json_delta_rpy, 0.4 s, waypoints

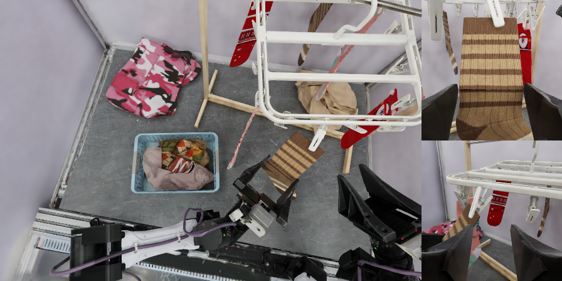R 249 -265 424, 72 51 46, 58 -82 1, 45. L 252 -144 342, 76 -48 43, -54 -84 0, 76. Camera 149 0 858, 28 5 -96, 17 -99 0

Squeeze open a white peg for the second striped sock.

{"right": {"position": {"x": -0.2, "y": 0.1, "z": 0.2}}, "left": {"position": {"x": 11.3, "y": -11.6, "z": -6.6}, "rotation": {"roll": -0.3, "pitch": -0.4, "yaw": -0.5}, "grip": 1.00}}
